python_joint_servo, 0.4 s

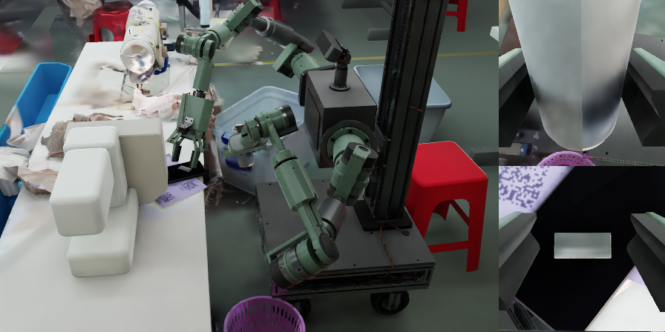R joints 37 105 -10 -34 125 69 12, 463 217 41, 28 42 -87, 83 -56 0, 50. L joints -19 14 -30 -118 -142 72 7, 290 258 93, -1 -76 -65, -98 -11 14, 44. Camera 406 1498 892, -9 -82 -56, -99 11 0
right.servo_j([0.643, 1.833, -0.179, -0.588, 2.189, 1.204, 0.204])
right.gripper.move(0.050)
left.servo_j([-0.335, 0.238, -0.529, -2.056, -2.486, 1.254, 0.124])
left.gripper.move(0.044)

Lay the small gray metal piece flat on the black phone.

right.servo_j([0.682, 1.804, -0.168, -0.607, 2.204, 1.231, 0.206])
right.gripper.move(0.052)
left.gripper.move(0.000)
